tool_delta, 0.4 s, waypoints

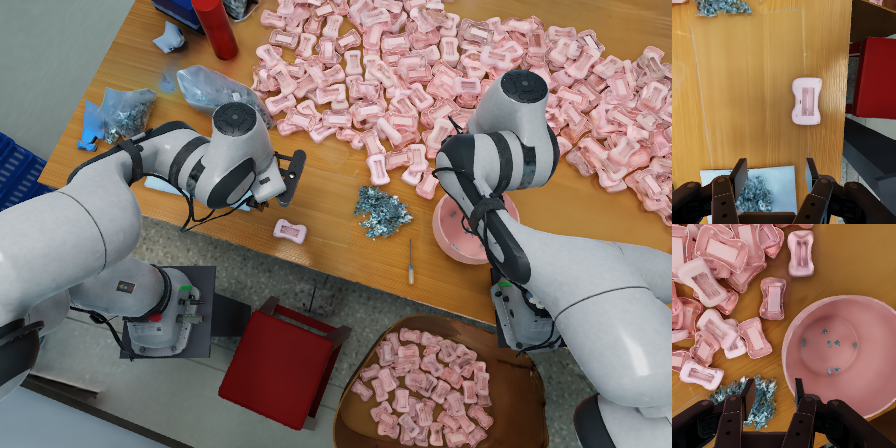R 275 882 358, 0 100 -1, 65 0 -76, 44. L -170 937 339, -1 100 0, -30 -1 -95, 62. Camera 1087, -1 96 27, 100 1 0

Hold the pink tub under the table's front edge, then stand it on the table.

done
